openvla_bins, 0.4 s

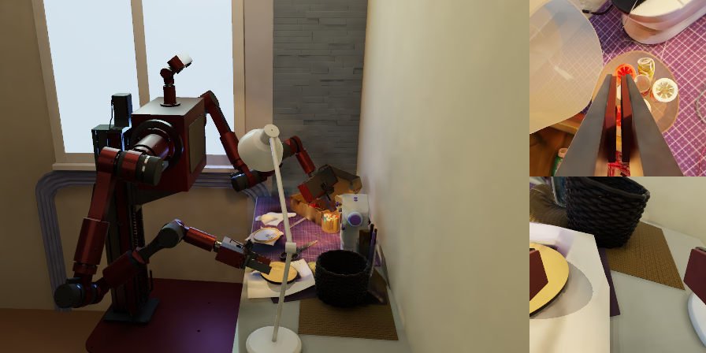R 4 262 1464, 93 37 1, 0 4 -100, 92. L 259 121 1903, 50 86 8, -68 45 -59, 2. Camera 852, 0 -94 -34

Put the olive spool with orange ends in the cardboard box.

128 128 128 128 128 128 254 131 130 131 128 128 128 3
